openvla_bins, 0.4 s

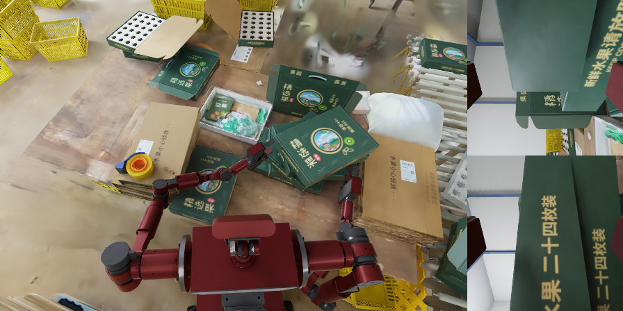R 577 82 1212, 32 -82 47, 0 50 87, 89. L 195 -48 1290, 81 -51 29, 1 50 86, 86. Camera 1389, 0 -50 -86

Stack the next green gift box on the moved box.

127 99 144 128 128 128 240 150 114 138 128 128 128 237
